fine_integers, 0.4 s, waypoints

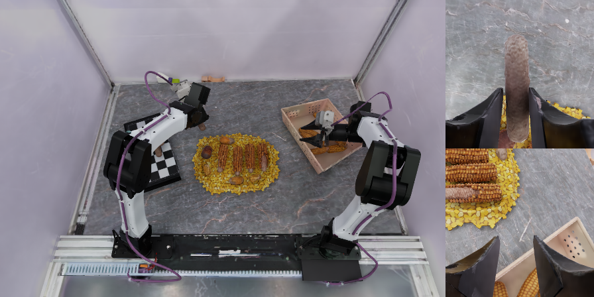R 362 -245 148, 28 91 -30, 93 -19 30, 37. L 463 137 110, 66 14 -73, 41 -89 20, 25. Camera -153 0 959, 49 4 -87, 1 -100 -4
36225,-24453,14840,-15113,-15547,-14209,3746,46253,13750,11010,28058,7240,11359,2491

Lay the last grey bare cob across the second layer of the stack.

36240,-24432,14925,-15139,-15500,-14175,3815,43580,20162,15651,27999,6642,12302,842
